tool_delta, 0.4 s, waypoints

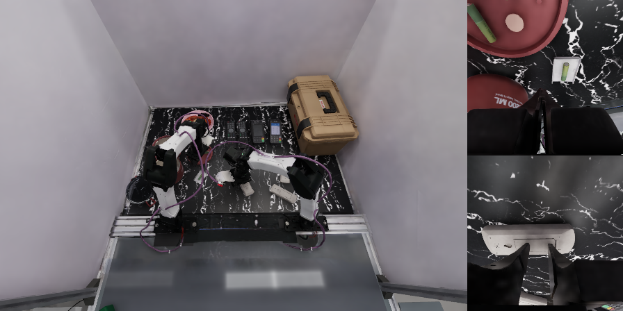R 41 916 388, -19 98 -8, -44 -1 90, 25. L -199 881 468, -2 100 -4, 86 0 -51, 0. Camera 952, 0 86 50, 100 0 0

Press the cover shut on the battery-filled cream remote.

R507501469500500500499 L500500500500500500500
